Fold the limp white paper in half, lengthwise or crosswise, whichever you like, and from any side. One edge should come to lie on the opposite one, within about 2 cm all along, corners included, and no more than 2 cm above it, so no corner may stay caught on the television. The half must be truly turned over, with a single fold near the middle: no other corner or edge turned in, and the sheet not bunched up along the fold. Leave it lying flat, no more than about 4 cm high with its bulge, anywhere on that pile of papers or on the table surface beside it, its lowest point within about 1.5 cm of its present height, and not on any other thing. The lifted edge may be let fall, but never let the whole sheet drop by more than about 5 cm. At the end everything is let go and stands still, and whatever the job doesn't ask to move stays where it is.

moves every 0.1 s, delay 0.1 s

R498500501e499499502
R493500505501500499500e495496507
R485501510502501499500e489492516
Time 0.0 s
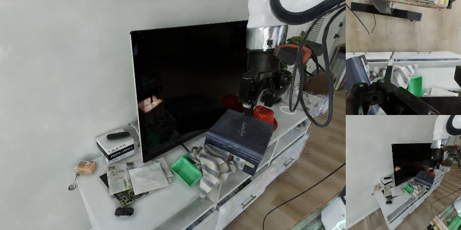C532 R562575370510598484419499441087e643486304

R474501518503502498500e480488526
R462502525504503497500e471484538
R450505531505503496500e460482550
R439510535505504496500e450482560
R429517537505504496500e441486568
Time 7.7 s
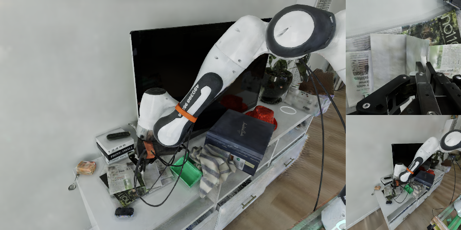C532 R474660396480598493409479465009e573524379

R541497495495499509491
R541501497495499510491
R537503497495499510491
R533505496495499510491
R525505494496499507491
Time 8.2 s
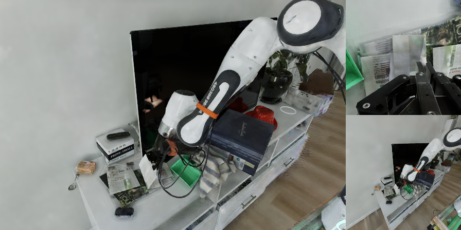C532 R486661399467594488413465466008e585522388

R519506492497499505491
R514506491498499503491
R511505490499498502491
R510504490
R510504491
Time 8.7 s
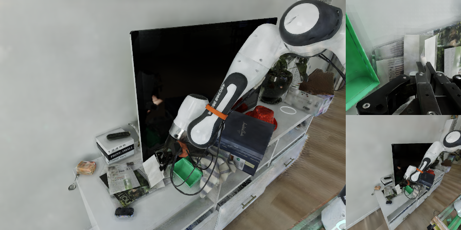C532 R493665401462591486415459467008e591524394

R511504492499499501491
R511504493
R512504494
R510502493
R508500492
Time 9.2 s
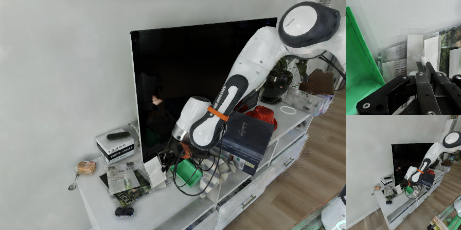C532 R495667401462591485415459468008e592525395

R506499491
R505498491
R504498492
R503497495
R502497497
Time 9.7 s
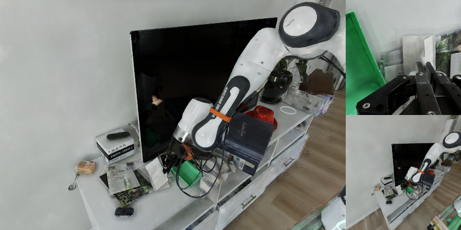C532 R496668400461591484416458467008e592526395

R501497500
R501498500
R500498501
hold
hold
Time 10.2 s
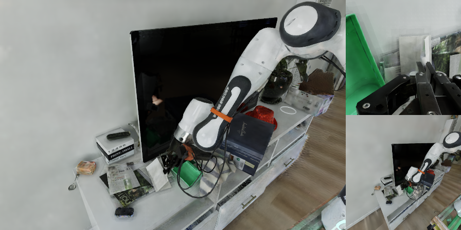C532 R496667399461591484416458466008e593526396

hold
hold
hold
hold
R503490500500499500540
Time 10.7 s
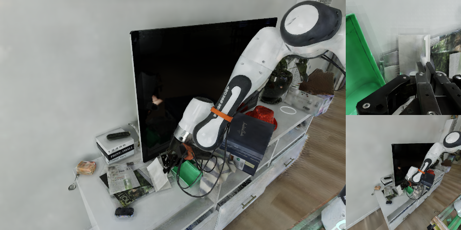C532 R496667399461591485415458467008e593525395

R506479502500499500540
R510456503502499494540
R514438505505500486540
R513448504505500487540
R510462501504500490540
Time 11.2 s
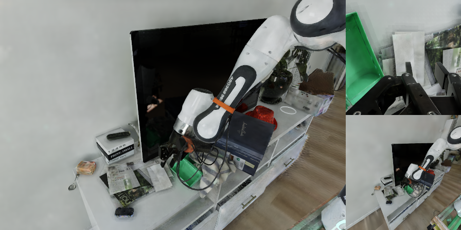C532 R497656401465593486414462466044e596518392

R509482497502500495539
R507497496500500497529
R505504497498500498520
R502505499498501499510
R500503501
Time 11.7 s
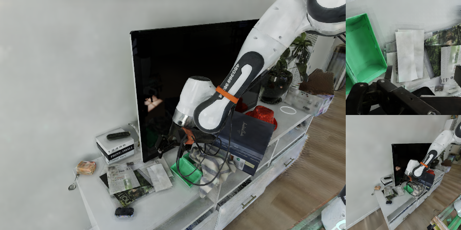C532 R500649400471595489412469465087e596508385

R498502501
R497502500
R497501500
R497501500
R497501501
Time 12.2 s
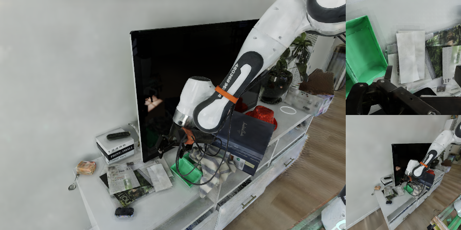C532 R500649400471595489411469466087e596508385

R498501502
R498501502
R498501502
R498500501
R498500501
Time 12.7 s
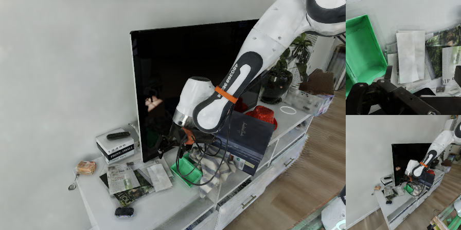C532 R500649400471595489412469465087e596509385

hold
hold
hold
hold
hold
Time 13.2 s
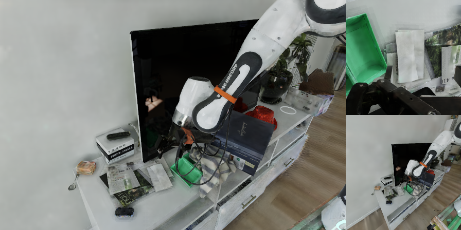C532 R499649401471595488412469465087e596509385

hold
hold
hold
hold
hold
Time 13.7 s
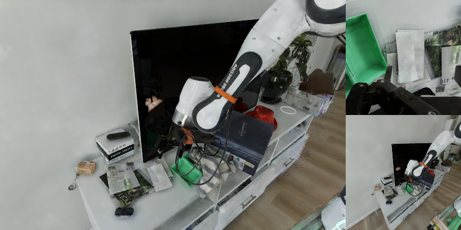C532 R499649401471595488412469465087e596509385

hold
hold
hold
hold
hold
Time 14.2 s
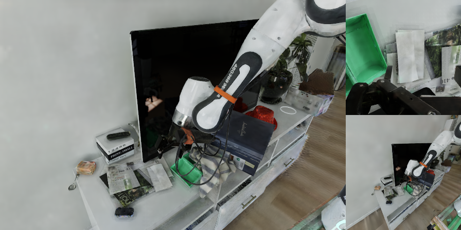C532 R499649401471595488412469465087e596509385

done
